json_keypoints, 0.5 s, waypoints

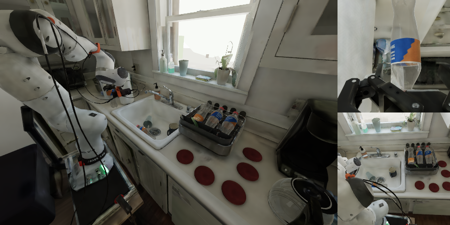R 303 413 199, 1 85 -53, -100 2 1, 84. Camera 0 -594 563, 58 61 -54, 73 -69 0
{"arm": {"points": [301.5, 311.6, 263.5, 354.9, 412.2, 199.1, 250.6, 413.9, 199.8]}}

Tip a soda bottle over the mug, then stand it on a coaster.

{"arm": {"points": [302.3, 316.2, 264.0, 355.8, 417.3, 200.3, 251.2, 418.7, 200.6]}}
